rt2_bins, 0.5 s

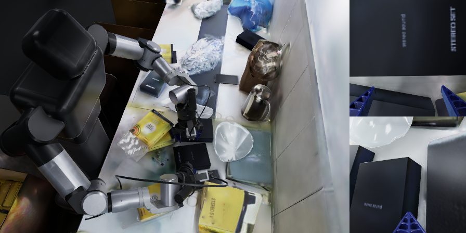R 498 -53 70, 34 66 -67, 41 -74 -53, 0. L 441 100 71, 19 -37 -91, -94 -35 -5, 85. Camera 491 -474 1159, -11 54 -84, 98 21 0

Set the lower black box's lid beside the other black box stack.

0 127 131 112 128 129 128 255 129 126 114 128 128 128 42
